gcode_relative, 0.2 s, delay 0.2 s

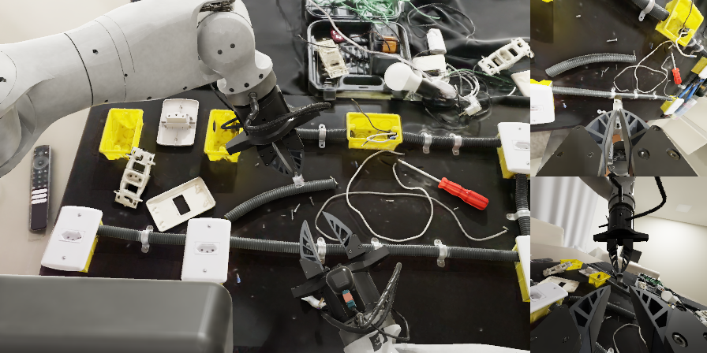R 334 -145 154, 92 40 0, 38 -87 32, 30. L 424 -106 163, -27 -41 -87, 32 -89 32, 13. Camera 29 -79 819, 50 3 -86, 5 -100 0

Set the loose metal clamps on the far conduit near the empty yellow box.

T1 G91 G1 X-12.3 Y-5.0 Z-5.7 A-3.7 B6.7 C2.8 S30.2
T2 G91 G1 X21.6 Y6.0 Z-8.0 A2.8 B-7.0 C-1.6 S6.4
